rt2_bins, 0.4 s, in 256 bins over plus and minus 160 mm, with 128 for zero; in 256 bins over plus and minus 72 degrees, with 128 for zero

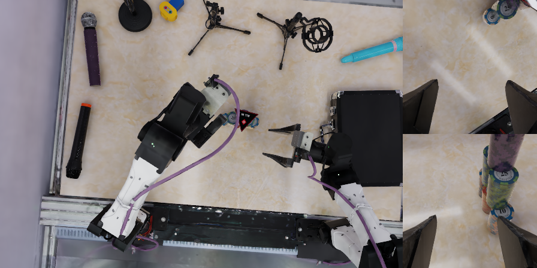R 265 -82 145, 17 97 -16, 98 -18 -3, 66. L 308 140 289, 39 -33 -86, -64 -77 0, 78. Camera 217 116 1281, 5 0 -100, 7 -100 0

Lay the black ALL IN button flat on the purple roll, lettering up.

0 128 128 128 128 128 128 67 127 128 127 128 129 128 34
